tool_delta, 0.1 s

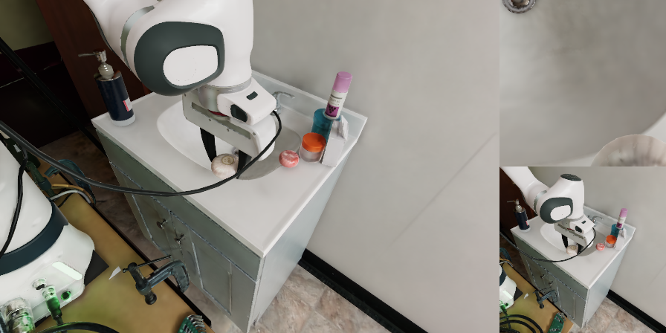R -28 398 390, 1 100 2, 79 0 -61, 67. Camera 453, 4 72 70, 100 -5 0

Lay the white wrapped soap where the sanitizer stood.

R523462489500498502459
